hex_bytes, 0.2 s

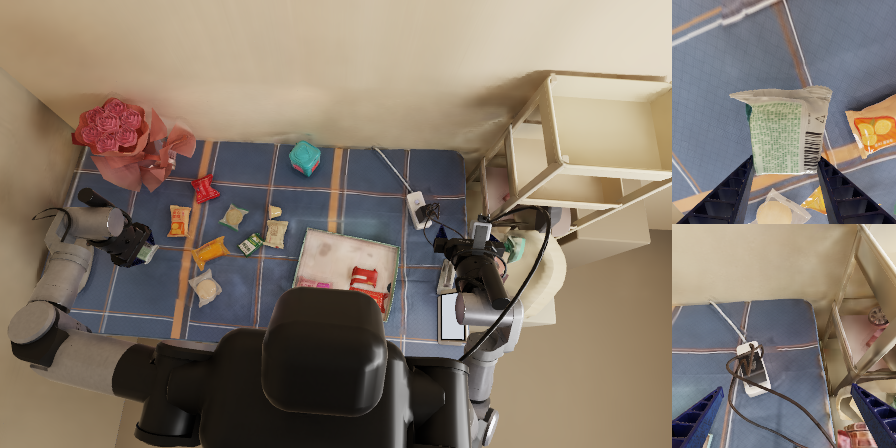R 342 1003 296, 6 55 83, 100 0 -7, 103. L -533 1143 261, -1 100 0, 41 0 91, 51. Camera 1234, 1 96 29, 100 -1 0

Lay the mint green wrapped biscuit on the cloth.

80080080080080080000086A78E9277FE7F97FB871
